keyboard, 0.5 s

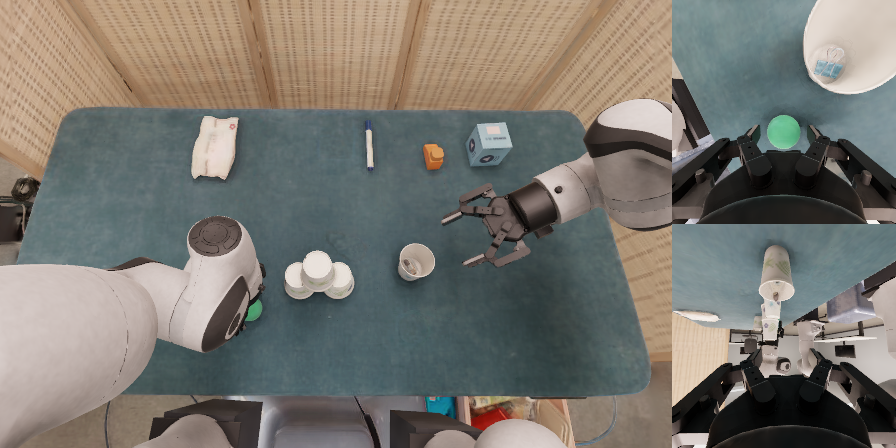R 225 625 208, -86 38 -33, 36 0 -93, 72. L -168 802 118, -5 99 -15, 32 15 93, 73. Camera 835, 2 93 36, 100 -2 0

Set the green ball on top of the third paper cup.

L> x27
